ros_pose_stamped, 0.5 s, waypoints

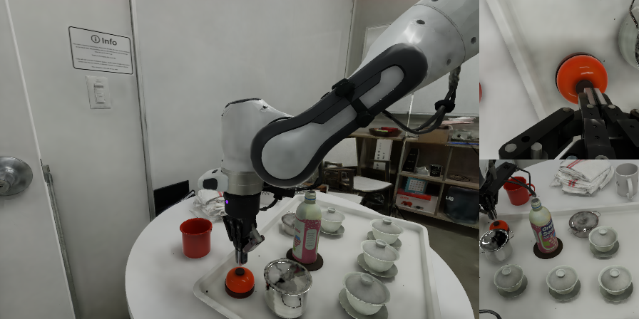R 702 261 86, -1 0 -100, -97 26 1, 0. Camera 425 611 435, 61 -75 -26, -77 -64 2
pose: {position: {x: 0.7024, y: 0.2606, z: 0.0864}, orientation: {x: 0.610, y: -0.792, z: -0.004, w: 0.002}}
gripper: {position: 0.0000}

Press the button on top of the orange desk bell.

pose: {position: {x: 0.7066, y: 0.2551, z: 0.0756}, orientation: {x: 0.610, y: -0.793, z: -0.001, w: 0.001}}
